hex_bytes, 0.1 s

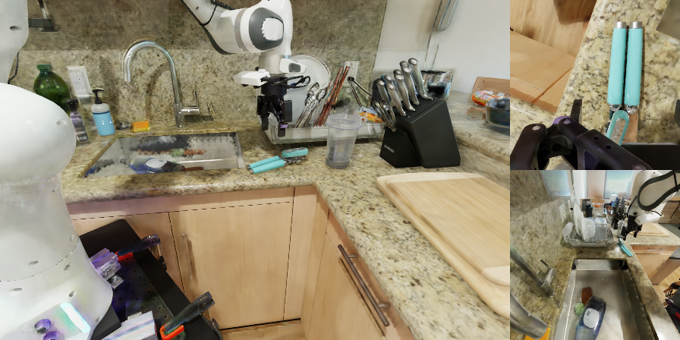R 54 269 740, 0 100 -10, -50 8 86, 88. Camera 385, 0 47 88, 100 0 0

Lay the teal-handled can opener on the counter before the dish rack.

8018017FB80F7FD7FD02C
